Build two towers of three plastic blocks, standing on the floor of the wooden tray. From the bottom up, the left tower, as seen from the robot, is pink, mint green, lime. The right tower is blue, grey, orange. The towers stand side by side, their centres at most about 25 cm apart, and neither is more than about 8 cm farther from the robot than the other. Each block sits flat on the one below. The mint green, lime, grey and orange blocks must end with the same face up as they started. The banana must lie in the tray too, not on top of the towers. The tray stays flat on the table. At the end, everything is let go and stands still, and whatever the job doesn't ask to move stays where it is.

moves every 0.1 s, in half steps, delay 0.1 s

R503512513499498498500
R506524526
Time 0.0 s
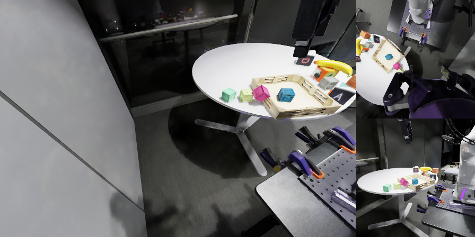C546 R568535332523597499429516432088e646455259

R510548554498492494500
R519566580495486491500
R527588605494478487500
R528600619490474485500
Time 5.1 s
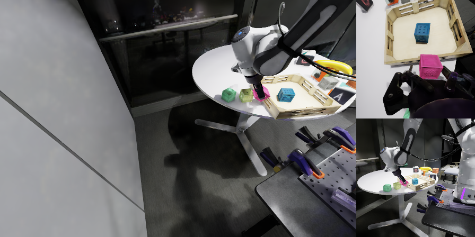C546 R601620407552585511493517402088e614477334

R505498491
R504496492
R502494496
R502492499
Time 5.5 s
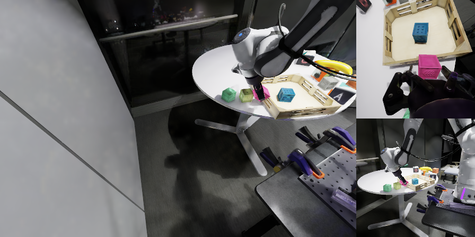C546 R602621406552585511491518402088e615477334

R502492499
R502494499
R502496499
hold
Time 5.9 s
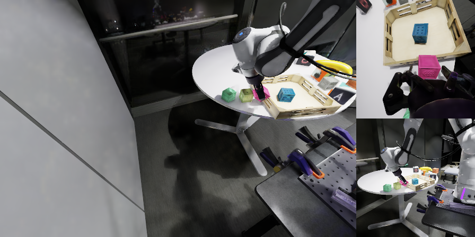C546 R602620406552585511491518402088e615476333

hold
hold
hold
R498502501497500500460
R498502501497500500460
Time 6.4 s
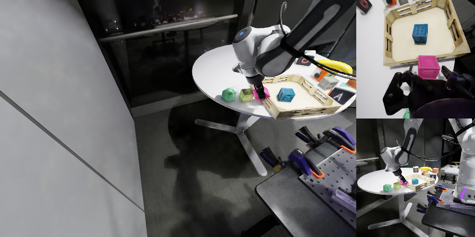C546 R602620406552585511491518402086e615476333

R498502501497500500460
R498502501497500500460
R498502501497500500460
R498502501497500500460
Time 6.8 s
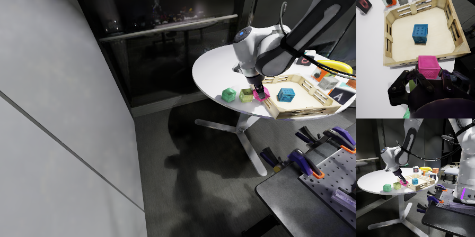C546 R602620406552585511491518402054e615476333

R498502501497500500460
R498502501499500498460
R498502501500500500460
hold
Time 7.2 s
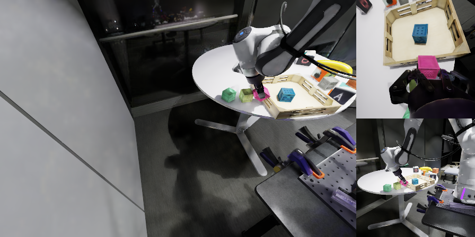C546 R602620406552585511491518402051e615476333

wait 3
R498484501
R500464500
R500424500
R502386496
R511352488498498510490
R522332479497494521490
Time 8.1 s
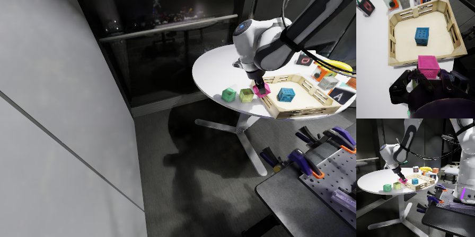C546 R601610408551585510491517402051e618471328

R554352461493490539490
R584378444492486553490
R596452437492484566490
R598512433494482572490
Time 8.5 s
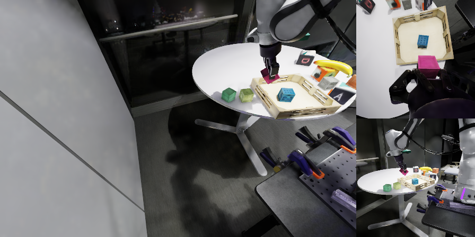C546 R608592407529596506492509401051e627461316

R574560439495482569490
R549564452498486551490
R530568465498486545490
R513552479500490534490
